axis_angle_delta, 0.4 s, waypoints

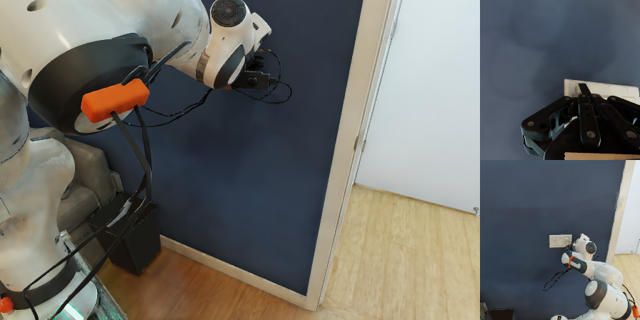R 683 89 363, 65 50 -58, -61 79 0, 0. Camera 21 -540 636, 59 58 -55, 70 -72 -1

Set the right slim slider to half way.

position: 0.0 0.0 0.4; rotation: -0.81 0.35 -0.47 0.2; gripper: 0.0
